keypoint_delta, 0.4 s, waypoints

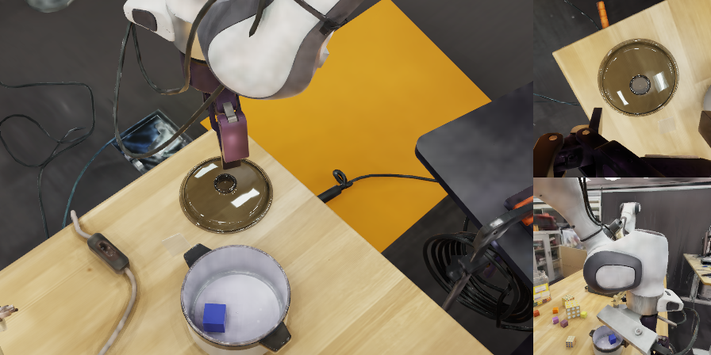R -53 673 525, 0 100 0, 28 0 -96, 88. Camera 801, 0 82 57, 100 0 0

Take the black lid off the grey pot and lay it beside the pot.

R500498499499500500498500500
